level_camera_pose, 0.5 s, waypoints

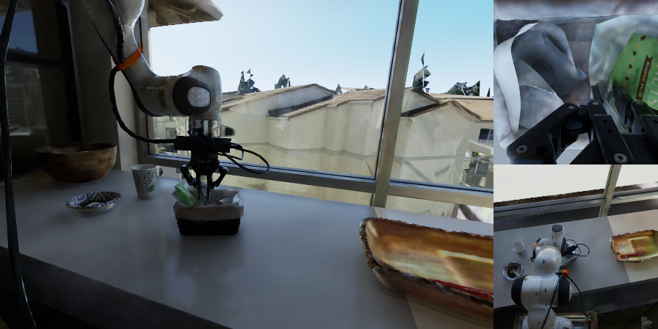R -118 247 665, -2 100 -2, -100 -2 1, 21. Camera 333, 1 22 97, 100 -2 0
R471562416498600498400498501021

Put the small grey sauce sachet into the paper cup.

R471563416499600500400499501022
